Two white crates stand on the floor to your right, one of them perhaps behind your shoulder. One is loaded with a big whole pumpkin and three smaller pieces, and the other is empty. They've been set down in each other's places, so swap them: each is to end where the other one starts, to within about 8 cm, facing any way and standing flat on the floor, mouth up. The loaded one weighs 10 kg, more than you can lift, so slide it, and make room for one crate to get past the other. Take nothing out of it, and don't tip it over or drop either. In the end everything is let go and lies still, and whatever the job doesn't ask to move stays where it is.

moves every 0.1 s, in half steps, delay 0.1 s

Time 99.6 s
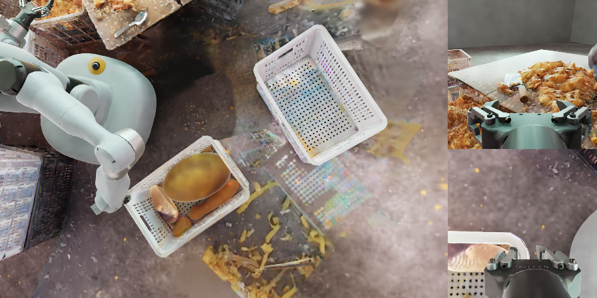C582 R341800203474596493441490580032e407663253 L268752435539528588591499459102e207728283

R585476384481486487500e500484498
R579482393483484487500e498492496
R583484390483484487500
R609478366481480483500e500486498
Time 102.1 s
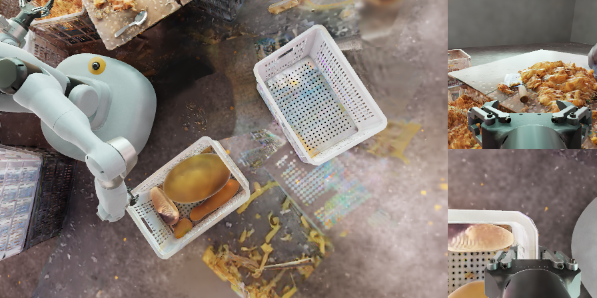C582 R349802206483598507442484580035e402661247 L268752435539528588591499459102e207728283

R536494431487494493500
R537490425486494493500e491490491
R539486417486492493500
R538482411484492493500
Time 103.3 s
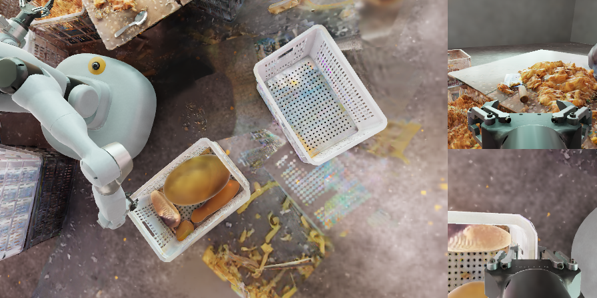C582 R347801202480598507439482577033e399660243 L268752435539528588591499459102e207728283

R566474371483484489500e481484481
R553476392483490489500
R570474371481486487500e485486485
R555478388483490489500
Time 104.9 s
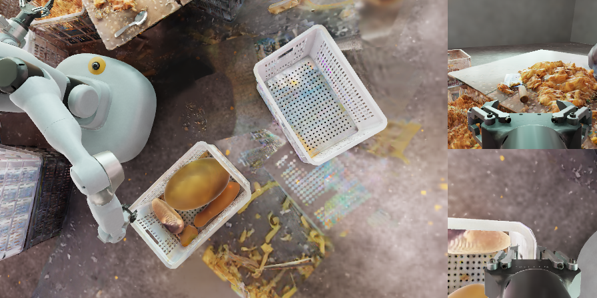C582 R347798189478597507431479569033e393658238 L268752435539528588591499459102e207728283

R593488386483486483500e477490482
R574488403485488485500e477488482
R567488425487492487500
R581492414487488487500e479490485
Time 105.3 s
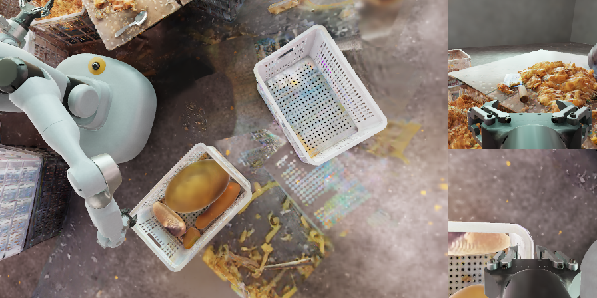C582 R350797182479598505428481567032e390658236 L268752435539528588591499459102e207728283

R573492419487490487500e479490483
R571488425485492485500e487492491
R575490419485490485500
R590488402481488483500e483492489
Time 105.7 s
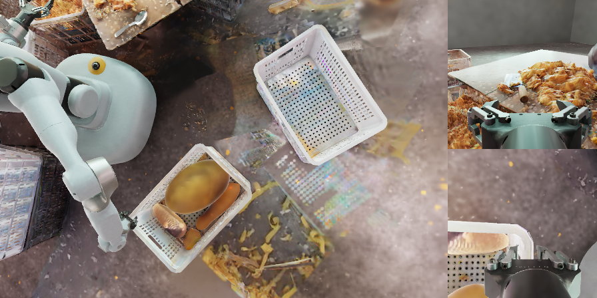C582 R350796179478597506426479564033e388658234 L268752435539528588591499459102e207728283

R580490412483490485500e481492487
R581492420483492485500e485490489
R579492423485494483500
R600494401481492479500e481496487
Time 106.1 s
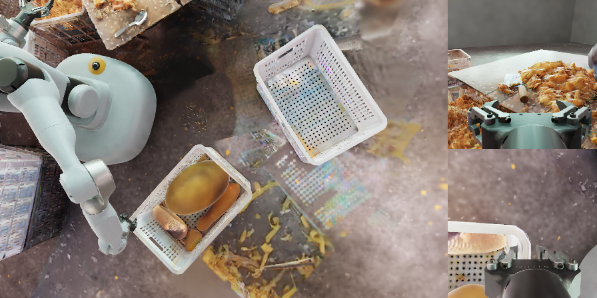C582 R351796176478597506425479562033e386657232 L268752435539528588591499459102e207728283

R583494420483492483500e481492487
R586494430485492485500e485492491
R584494432487494483500
R588494432485494483500
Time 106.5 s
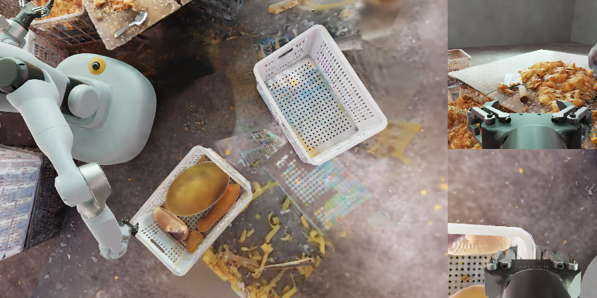C582 R351795173478597505423480561034e383657231 L268752435539528588591499459102e207728283

R582496438485494483500
R575496455489496485500
R566498470493496486500
R500500500500500500500
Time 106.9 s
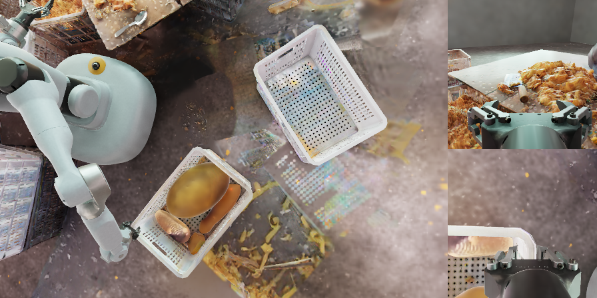C582 R353795168479598501423483561036e382658230 L268752435539528588591499459102e207728283

hold
R504500500
R508500497
R508500497
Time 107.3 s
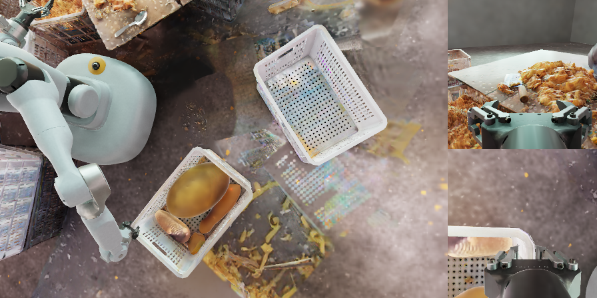C582 R353795169479598501423483561032e382658230 L268752435539528588591499459102e207728283

R508500497
R508500497
R508500497
R508500497
R508500497
R508500497
R508500497
R508484497500500498529
R508470497500500498529
R504440504500500500521
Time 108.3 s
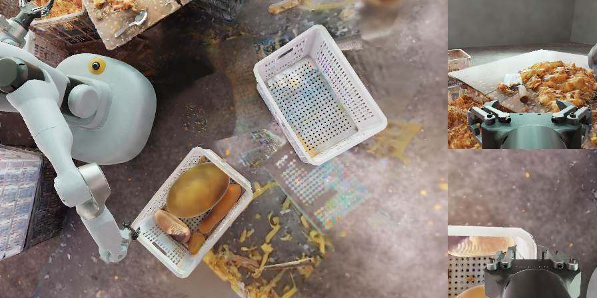C582 R354792167480598501423484561055e385655232 L268752435539528588591499459102e207728283

R505420512498502502506
R535428540488508507500
R565448572479514509500e654512646
R585482603479516509500
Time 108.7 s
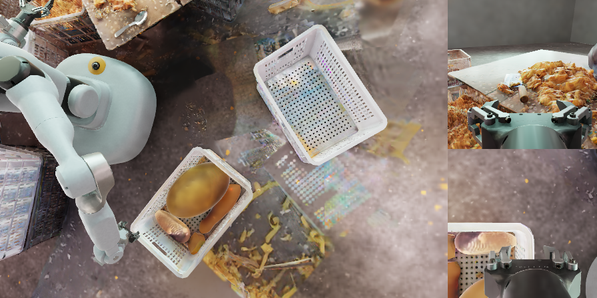C582 R364780174480598494428489568060e398651246 L268752435539528588591499459102e207728283

R571492598477516512500
R569500600480522503500
R577500601482520499500
R577498599486522497500
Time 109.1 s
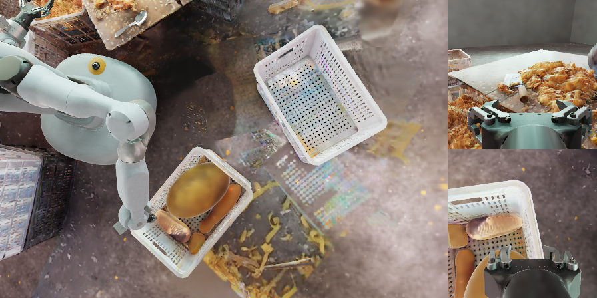C582 R382780193478596482439500579060e419661280 L268752435539528588591499459102e207728283

R579498599487522493500
R582498595489522489500
R585500599491522485500e503474606
R587500598495524482500e498450584
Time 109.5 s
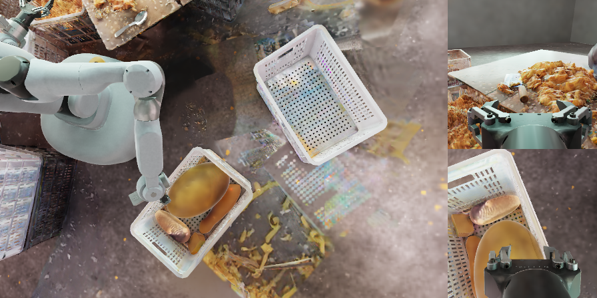C582 R400779211482595476453513587060e424665307 L268752435539528588591499459102e207728283

R593502608499528478500
R593502608501526478500
R591500606503526478500
R589498602504528476500e484452559
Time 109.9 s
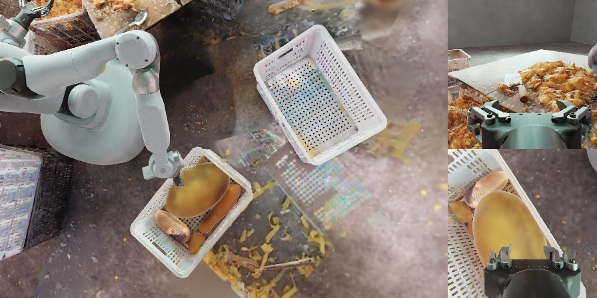C582 R419779231493597477476521595060e422657323 L268752435539528588591499459102e207728283

R591498602504528476500e483448551
R591500604506530476500
R593500604508528475500
R593498602508528475500
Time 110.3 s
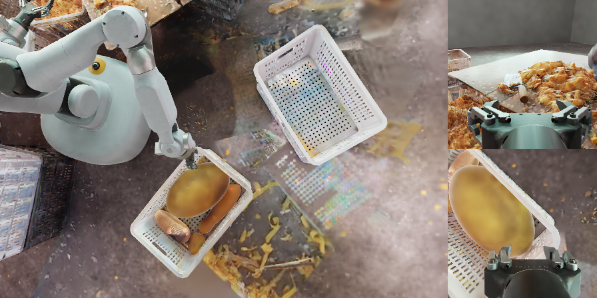C582 R438778249506597479501521598060e418648333 L268752435539528588591499459102e207728283

R593500604508530475500
R591502608511530477500
R591502608513530477500e487456509
R593500606513532479500e490460501
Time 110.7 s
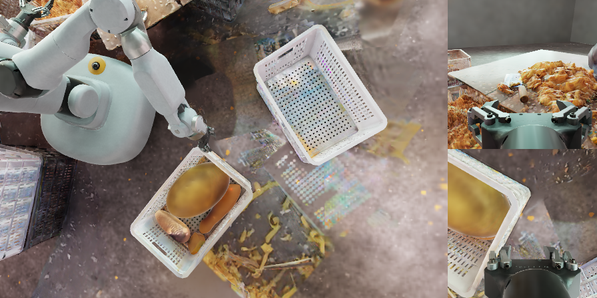C582 R457778267519596479528515595060e415641338 L268752435539528588591499459102e207728283

R593500608515532479500
R599500610515530479500
R595502608515532481500
R597502608515532483500
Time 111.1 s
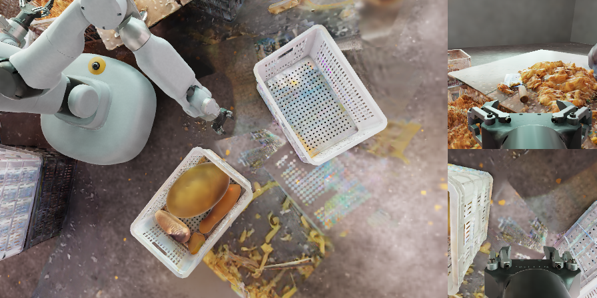C582 R476778285527594481553502585060e414637338 L268752435539528588591499459102e207728283

R599502608513532485500e508494475
R601502606513534487500e516504467
R601504610515536487500
R593502600513532489500
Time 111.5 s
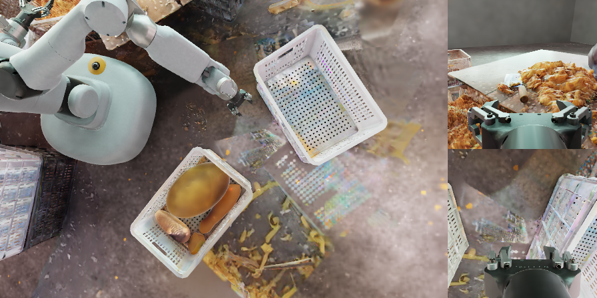C582 R494778304531593480573491568060e416638335 L268752435539528588591499459102e207728283

R582504585510528493500
R568504564506522496500
R558504552506516496500
R540504535504512498500e511536487
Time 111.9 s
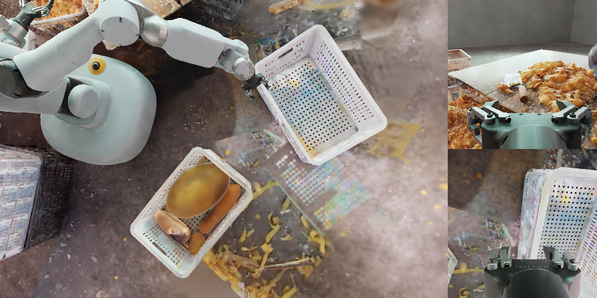C582 R507778318530593479583486554060e418646333 L268752435539528588591499459102e207728283

R530504522502508498500
R517502513
R506502504
hold
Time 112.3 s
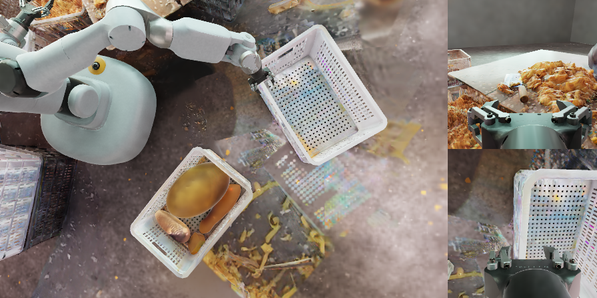C582 R511778321530593479584485552060e419651331 L268752435539528588591499459102e207728283

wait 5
R500526500502502500495
R500552500502502502494
R498564496500500502486
R500562496500500500489
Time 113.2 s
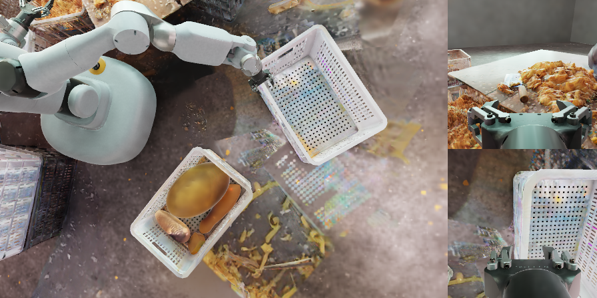C582 R511786321529593480585484550053e420657331 L268752435539528588591499459102e207728283

R500560498500500500493
R500554498
R500536498
R500530502e501530490
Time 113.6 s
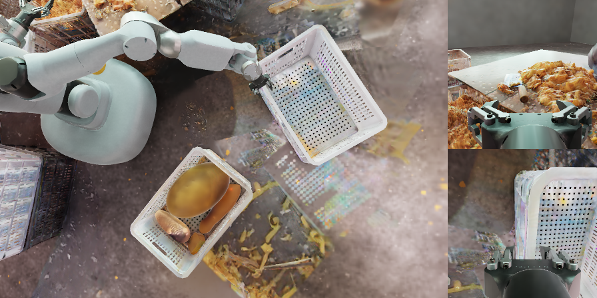C582 R511796320529593479585484549046e420667331 L268752435539528588591499459102e207728283

R500530506e499530488
R498530502
R500524498
R500514500
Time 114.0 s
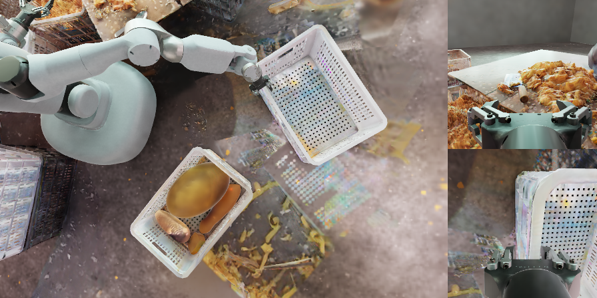C582 R511801320529593479585484549046e420672329 L268752435539528588591499459102e207728283

R498506504500498500460
R498500506500498500460
R496498506500498502464
R496498504500500502478
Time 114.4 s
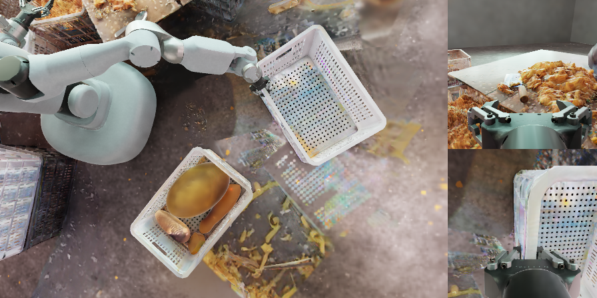C582 R511802320529593479585484550023e420673329 L268752435539528588591499459102e207728283

R498492504500500500478
R500488506502500500478
R504482506
R508478505
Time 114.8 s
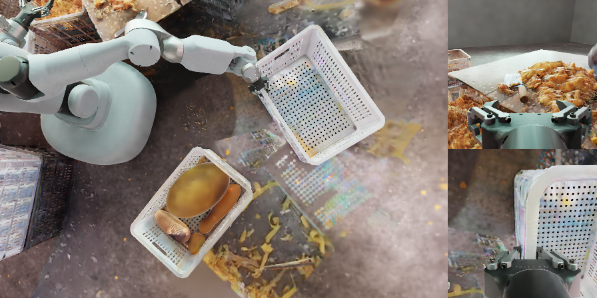C582 R510801320528594479586486550022e420672329 L268752435539528588591499459102e207728283

R510482505
R512488505
R512490503
R512490503
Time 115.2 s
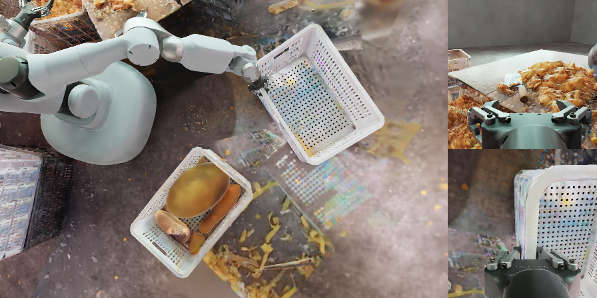C582 R509800320527594480586486550022e420670329 L268752435539528588591499459102e207728283

R514490503
R514490503
R514490503
R510492501
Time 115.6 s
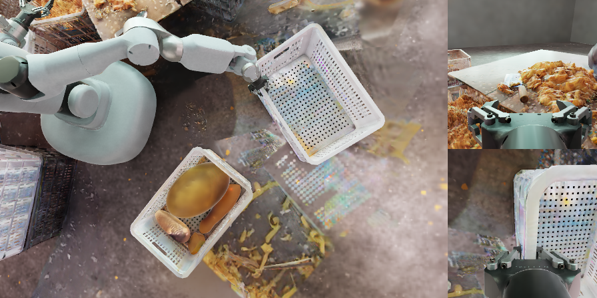C582 R510800321528594480586486550022e420670329 L268752435539528588591499459102e207728283

R508494501
R504498500
hold
hold
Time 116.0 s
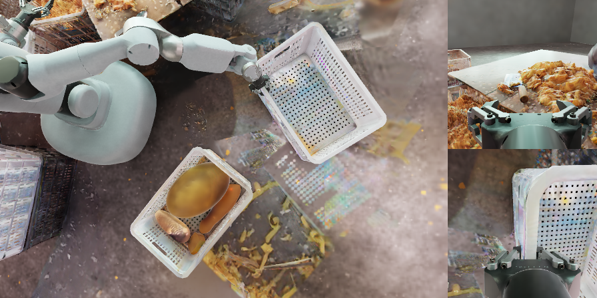C582 R511799321529594480585485550023e420669329 L268752435539528588591499459102e207728283

R492496505
R485494509498500500490
R469496520498504500490
R460500533
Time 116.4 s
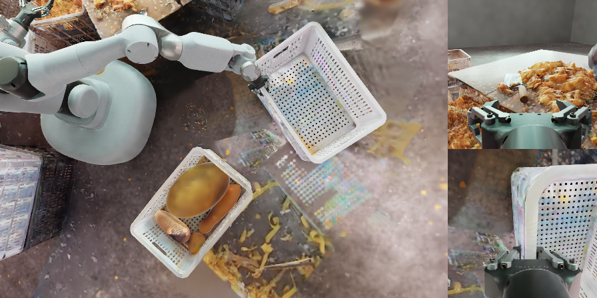C582 R509797321530593478586484549024e420666331 L268752435539528588591499459102e207728283

R443502544502506504490
R433502547500508504490
R419502553500510506490
R410504560501510508490e493458516
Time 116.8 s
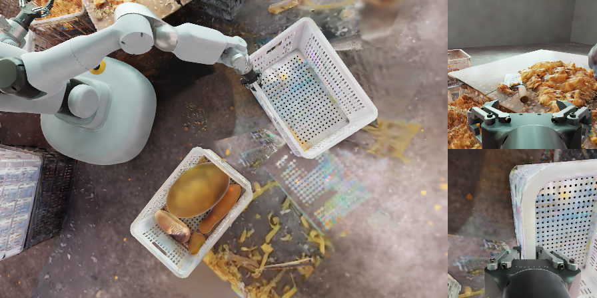C582 R499797328528593476589485544023e419659334 L268752435539528588591499459102e207728283

R406504560501512508490e493460513
R402504565503512508490
R400504567503510510490
R400502563501510510490
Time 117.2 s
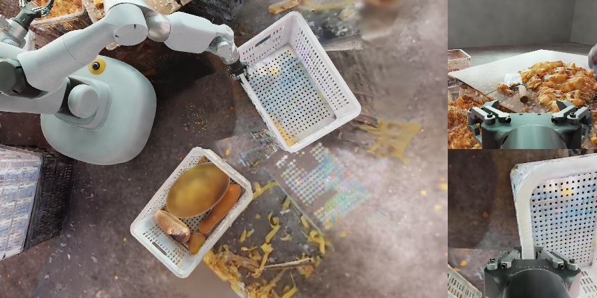C582 R483797338523594473593487535020e417652338 L268752435539528588591499459102e207728283

R400502559499510508490
R395504555499510510490
R393504551501508510490
R393504549501508510490
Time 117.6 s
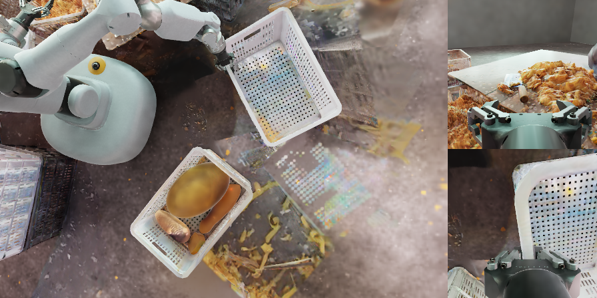C582 R467796347518594470595490528020e414648343 L268752435539528588591499459102e207728283

R391502547501508508490
R391502547500508506490e471478544
R389502543500508506490e465476550
R390500535500506506490
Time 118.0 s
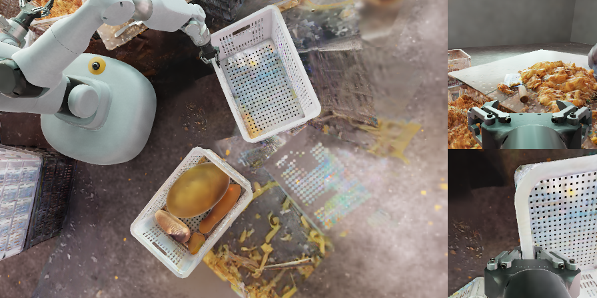C582 R449796356515594470597491521019e411644348 L268752435539528588591499459102e207728283

R391500525498506504490
R385502526498508506490e467480542
R379502526500506506490e457480551
R387500518500504504490
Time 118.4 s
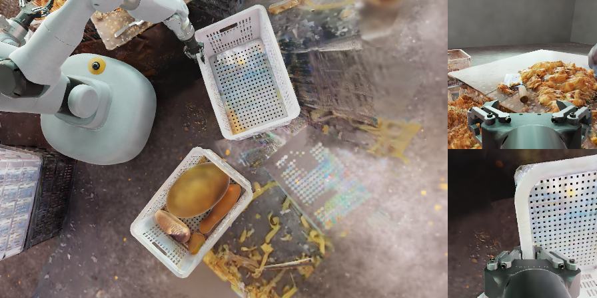C582 R431796361513594469598491515019e405641355 L268752435539528588591499459102e207728283

R388500505498504506490
R384500504498504506490e457482543
R380500500500502506490e445480552
R381498492
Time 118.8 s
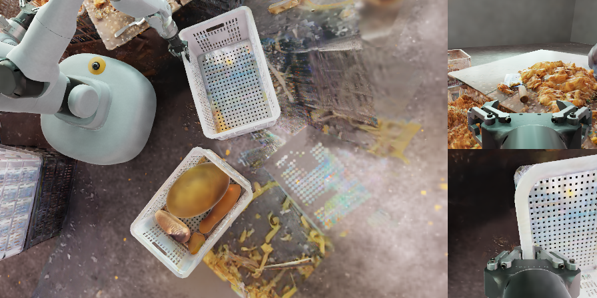C582 R413796363512595470599491512019e399638362 L268752435539528588591499459102e207728283

R386498479498502504490
R384500480
R386500477498500506490e452492539
R392500475e450494539
